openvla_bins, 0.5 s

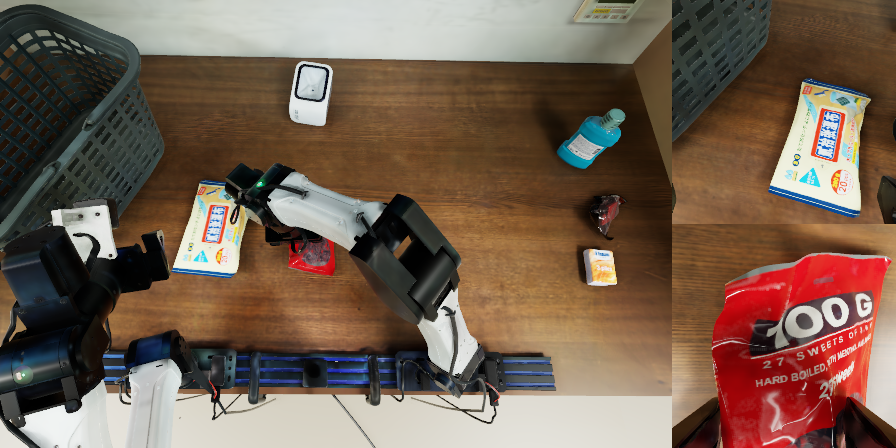R -69 19 847, 13 22 97, 99 -8 -12, 53. L -312 29 615, -14 -43 89, 98 -16 7, 95. Camera 843, 1 -37 -93

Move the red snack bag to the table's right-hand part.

165 100 117 128 134 126 0 128 128 128 128 128 128 255
